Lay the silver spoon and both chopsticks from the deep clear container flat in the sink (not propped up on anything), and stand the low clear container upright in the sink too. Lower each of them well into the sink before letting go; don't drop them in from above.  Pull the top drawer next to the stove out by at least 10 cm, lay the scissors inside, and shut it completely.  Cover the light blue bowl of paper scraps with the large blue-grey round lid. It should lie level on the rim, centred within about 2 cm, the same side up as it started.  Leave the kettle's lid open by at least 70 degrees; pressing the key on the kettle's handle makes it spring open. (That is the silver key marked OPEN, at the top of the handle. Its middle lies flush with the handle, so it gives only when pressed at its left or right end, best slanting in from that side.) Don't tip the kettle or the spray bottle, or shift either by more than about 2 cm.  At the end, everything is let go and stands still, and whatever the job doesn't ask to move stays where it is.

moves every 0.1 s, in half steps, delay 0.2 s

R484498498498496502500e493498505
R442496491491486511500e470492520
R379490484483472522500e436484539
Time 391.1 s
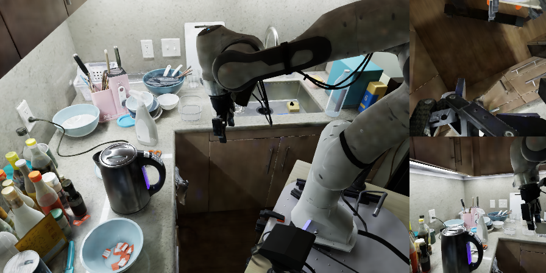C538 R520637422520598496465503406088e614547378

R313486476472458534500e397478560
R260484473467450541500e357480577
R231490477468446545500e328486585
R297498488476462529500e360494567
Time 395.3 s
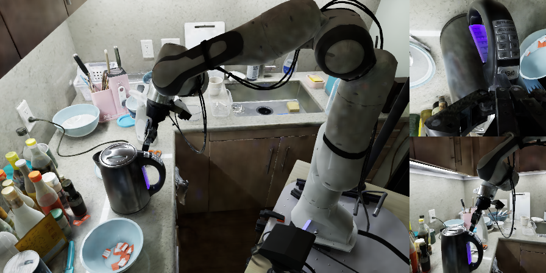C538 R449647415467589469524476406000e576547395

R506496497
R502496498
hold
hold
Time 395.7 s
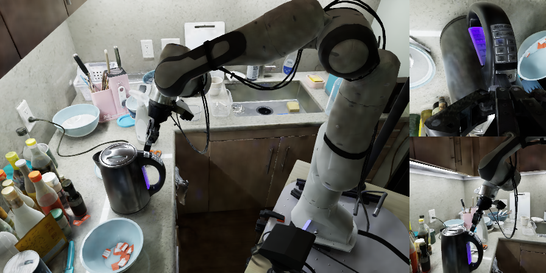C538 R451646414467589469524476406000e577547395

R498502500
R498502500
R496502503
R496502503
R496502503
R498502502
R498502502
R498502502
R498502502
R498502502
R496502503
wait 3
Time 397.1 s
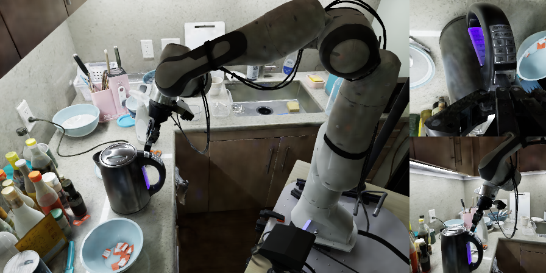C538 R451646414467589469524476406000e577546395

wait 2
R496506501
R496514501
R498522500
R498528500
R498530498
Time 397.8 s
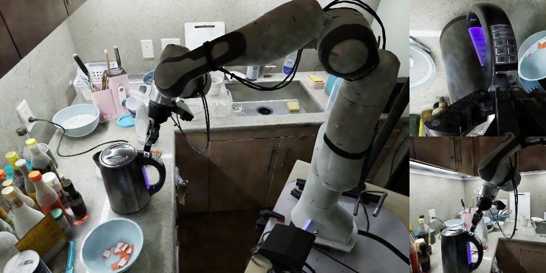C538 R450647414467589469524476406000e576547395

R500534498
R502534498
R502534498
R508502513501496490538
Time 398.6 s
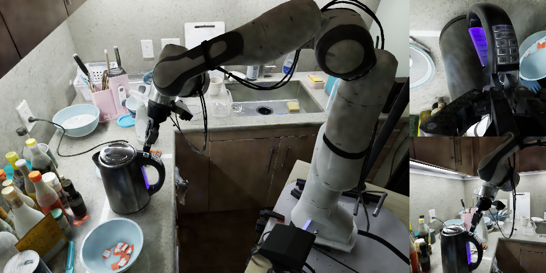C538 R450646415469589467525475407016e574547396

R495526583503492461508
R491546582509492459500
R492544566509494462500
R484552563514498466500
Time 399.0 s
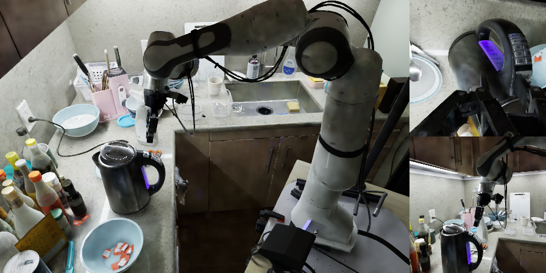C538 R451646427487593465526469409038e565551402

R480560563518500469500
R482562561522500471500
R480570559525502473500
R475574554527502474500
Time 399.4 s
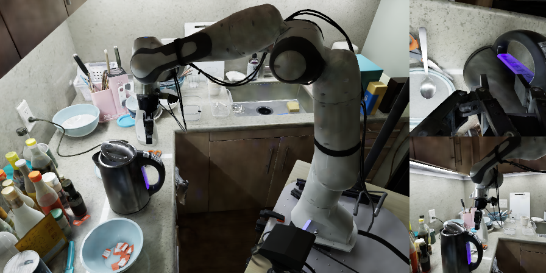C538 R449654434498595469524470408038e555557406

R473578552529502474500
R477560543525502479500
R478562545528502480500
R477562551530502480500
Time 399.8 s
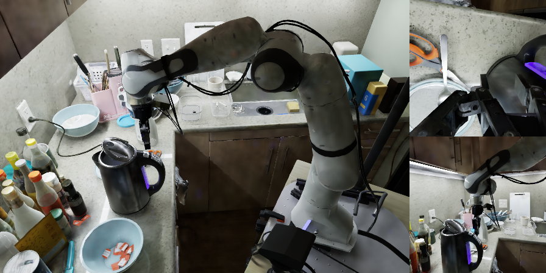C538 R445665440507597477522476405038e545565409

R475566556532502480500
R476556550528502482500
R476550546528502482500
R479542543526502484500
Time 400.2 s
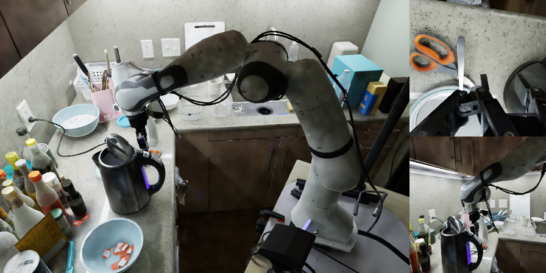C538 R441676445514598487520484403038e538572410

R483532541524500485500
R489524536522500485500
R492516531520500485500
R494510529519502487500
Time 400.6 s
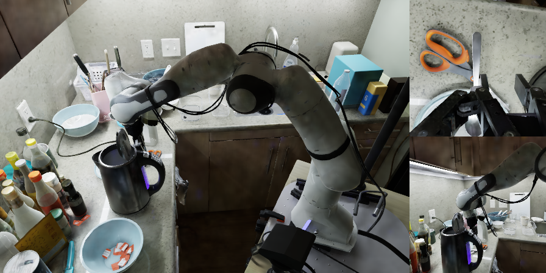C538 R438684449518598494520490402038e532580410

R495506527519502489500
R497504527517502490500
R501506524519500487500
R501512522519500487500
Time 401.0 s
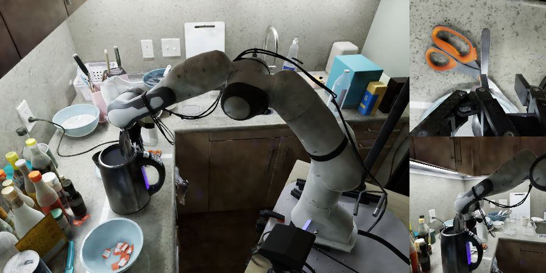C538 R436688451520598497519493402038e529585411

R501510520517500488500
R502508516517500490500
R506504513515500490500
R508502513515500492500
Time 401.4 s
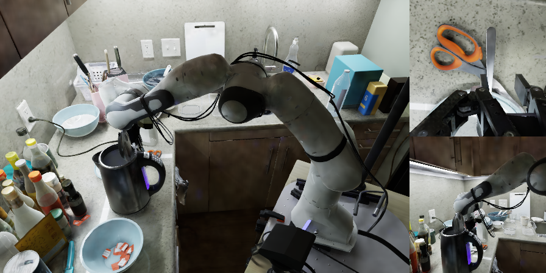C538 R435689452522598499519494402038e527587411

R509500511515500490500
R509500511515500490500
R507502507513500492500
R503506504509500495500
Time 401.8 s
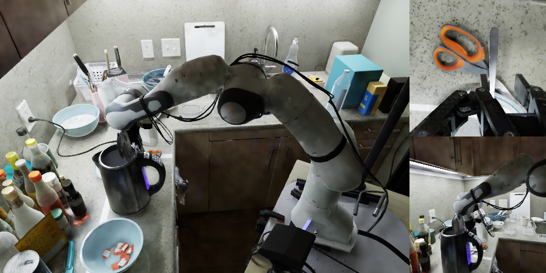C538 R435689453523597500519496402038e527588411

R502510502506500497500
R504512501
R504508501
R503502504
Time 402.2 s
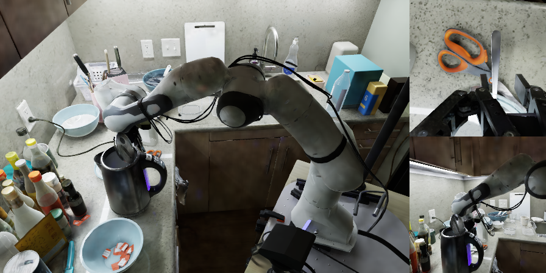C538 R435688454526596505519500402038e526589409

R499492504
R497486504
R497482504
R498484500
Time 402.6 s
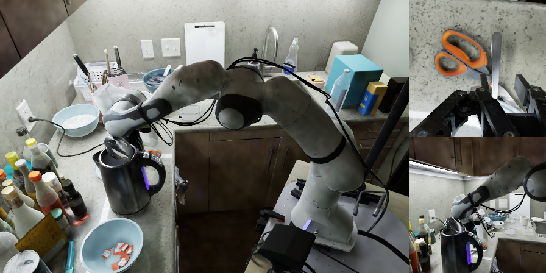C538 R436691454527596506519501402038e525590409

R500486498
R501490496
R503496496
R505500493
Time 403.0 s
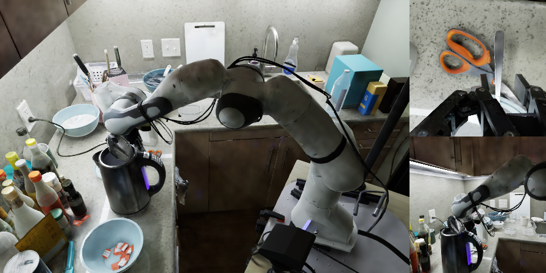C538 R435689455526596507519502402038e525590409

R505504491
R505504491
R503504492
R503502494
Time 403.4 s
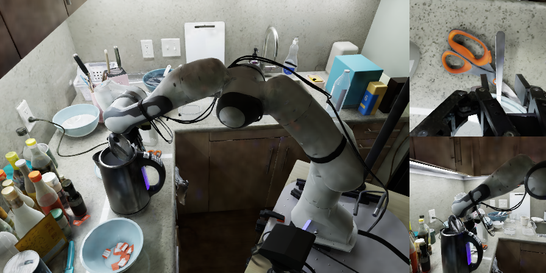C538 R435689455526596507519502402038e526589409

R501500496
hold
hold
hold
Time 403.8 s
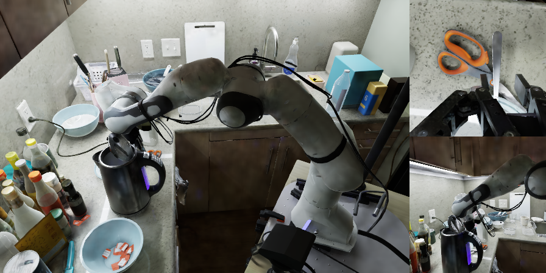C538 R436689454526596505519500402038e526589409

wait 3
R500502500491502511500
R500506500481504525500
R502508502474504536500
R508506503471504540500
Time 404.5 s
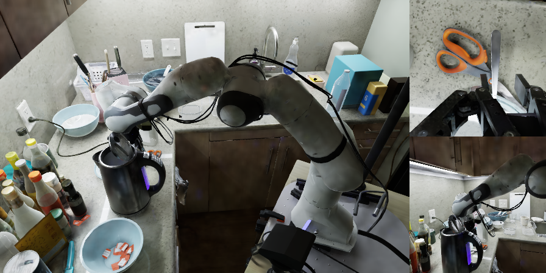C538 R435690453523597503519498402038e527588410

R514508500471502542500
R515512494471502542500
R511520492478500531500
R507528493485500522500
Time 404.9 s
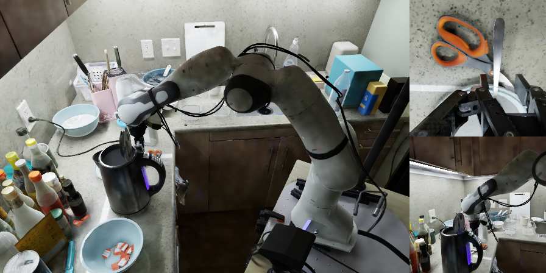C538 R434692455502599487518487403038e532581415

R503532494494500513500
R497534494499500506500
R496532497
R494530501
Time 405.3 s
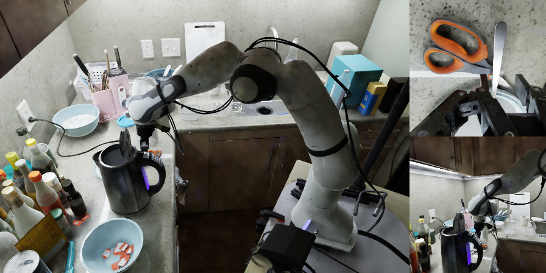C538 R436695454491597479519481404038e536578418

R491530505
R491532507
R489528508500498502462
R489524508500498502462
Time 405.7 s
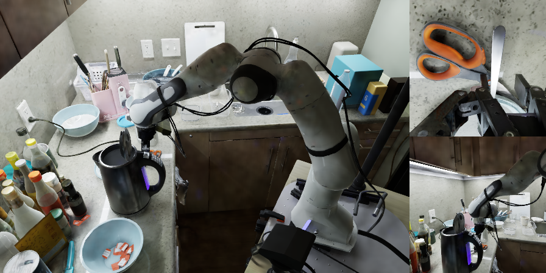C538 R436698453491597479519481404038e536578418

R489518508500500502465
R487514508501500504475
R487512508501500504484
R487512510502500502489
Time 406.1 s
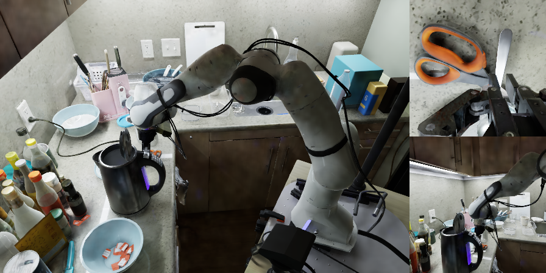C538 R437700453491597478520480404013e536579419

R491512507
R491510507
R491506505
R491502505
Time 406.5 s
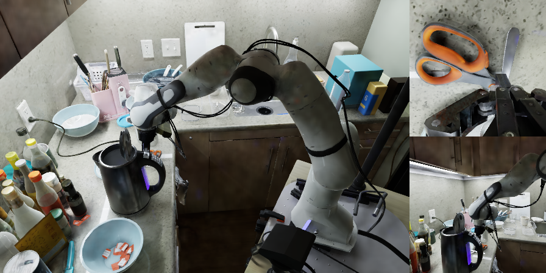C538 R436701453491597479520481404000e535579419

R494500503
hold
hold
R516462496
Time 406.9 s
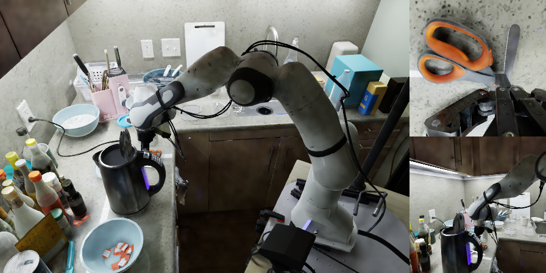C538 R435701454490597479520481404000e535580419

R531424490500502500500
R560398484503508504500
R592382480505516505500
R622382474507524505500
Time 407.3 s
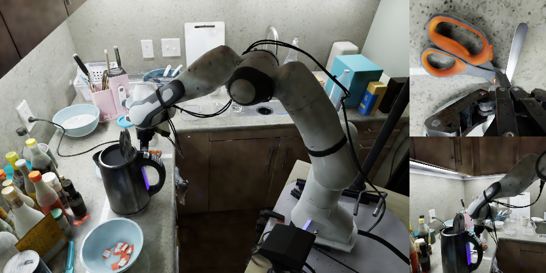C538 R434698454489597480520482404000e536578418

R610414476506522503500
R619422472507526505500
R623424470509530507500
R633418470511534509500
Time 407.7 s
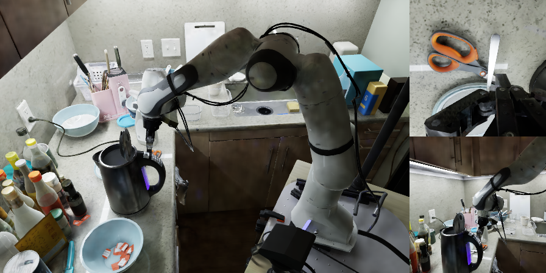C538 R443683453484597484514486402000e547565413

R643408467511536509500
R617428469509526507500
R619428468509526507500
R591454474508518503500
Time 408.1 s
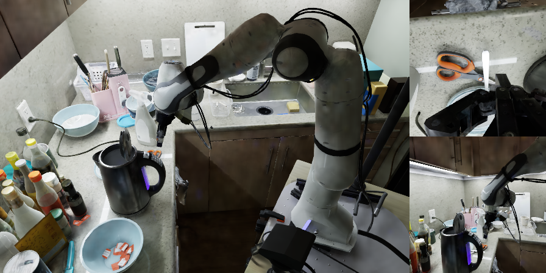C538 R455672452478597491501491400000e560554406

R570474481506514501500
R551490485504508499500
R537500491504506497500
R529504494504504497500
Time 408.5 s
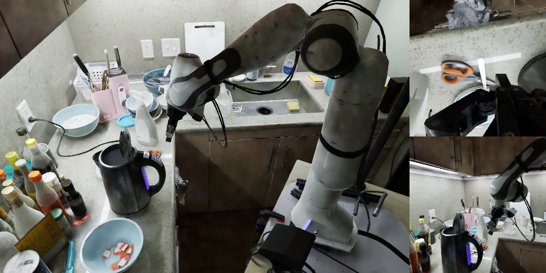C538 R464664449474597495493493400000e572548401

R526504495504504497500
R521500493
R515496494
R510494497
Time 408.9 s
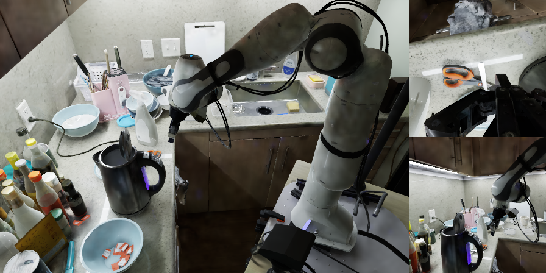C538 R467665449475597496492494401000e574548400

R504496499
hold
hold
R496504503
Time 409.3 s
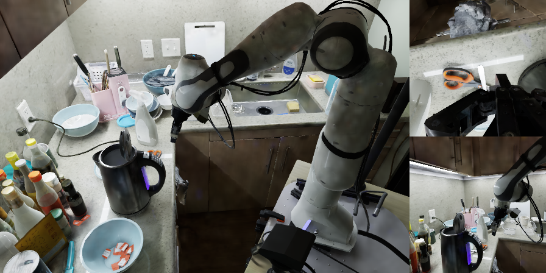C538 R469664448475597497491495401000e576547399

R496504503
R496504503
R496504503
R496504503
R496504503
R496504503
R496502503
R496500503
R496498503
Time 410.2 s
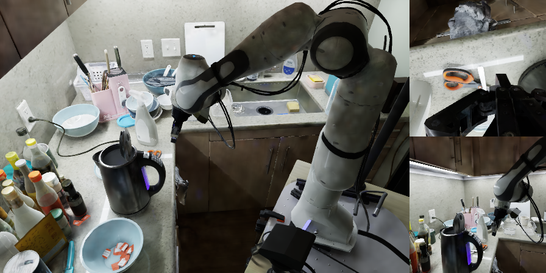C538 R469665448475597497491495401000e576547399

R496498503
R496498503
hold
hold
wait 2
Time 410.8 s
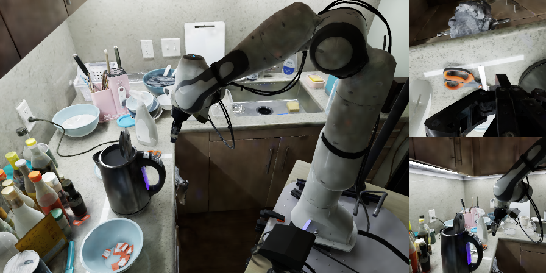C538 R469665448475597497491495401000e576547399

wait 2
R484524502499496494530
R467548506500492486530
R451570508501488480527
R454562504500490482518
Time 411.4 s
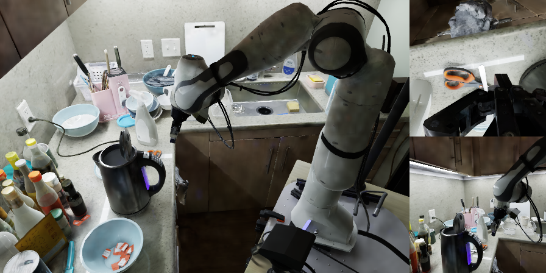C538 R468666449476597497492495400007e574548400

R448566505500490482509
R444568505499490480500
R442566506499490480500
R450554503500492482500
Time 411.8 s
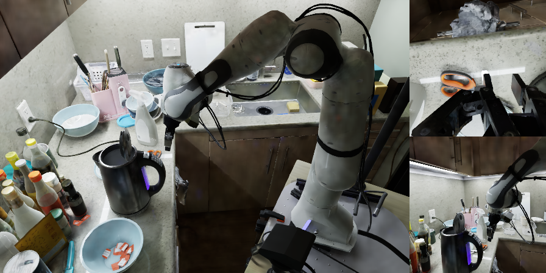C538 R462675450484599497498497400030e563552404

R454550502500494484500
R460542501500496486500
R464536503500496486500
R470530502500496488500
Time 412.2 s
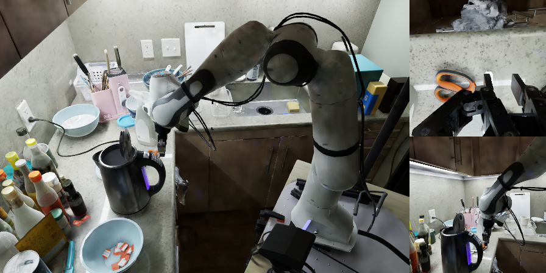C538 R456684451493600497504498400029e552559408

R474524501501498490500
R480518499501500492500
R482514498501500492500
R486512498501500492500
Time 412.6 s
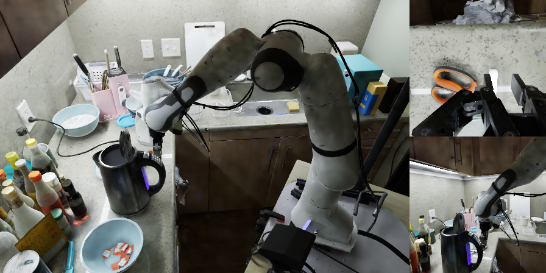C538 R452689452497600498507498400029e546564409

R486510498501500492500
R488512498501500492500
R490508497499502494500
R494504497
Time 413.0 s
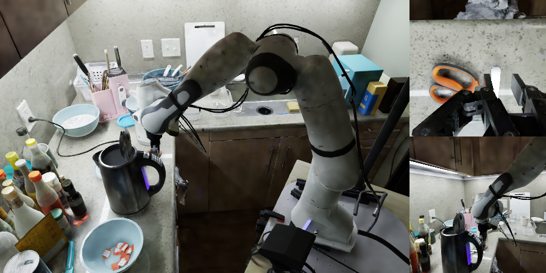C538 R450692453500600498509498400029e543567410

R497498496
R499494496
R501494496
R501494496
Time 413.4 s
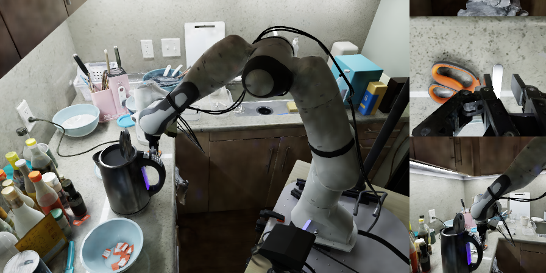C538 R448693453501600498509498400029e542568411

R501496496
hold
hold
hold
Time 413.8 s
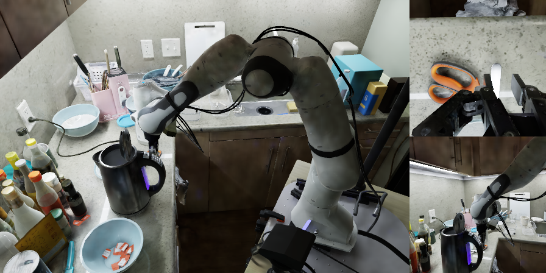C538 R448692452502600498508498400029e542568410

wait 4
R496518501500498500500
R492536503
R492550503
R490558503
R486554504
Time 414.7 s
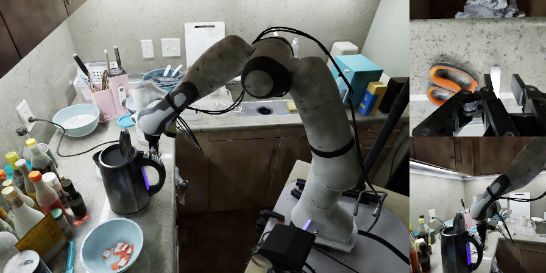C538 R449694452503600498508498400029e541569410

R484546504
R482530504503498504470
R482518504501498504470
R484508504501498506474
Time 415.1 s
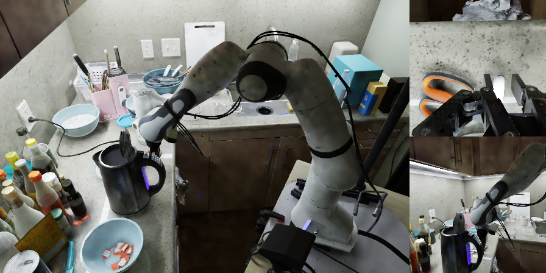C538 R449702452504600498508497400026e538572411

R484506504501498506483
R486506504501498506488
R488506504501498504488
R490506503501498504488
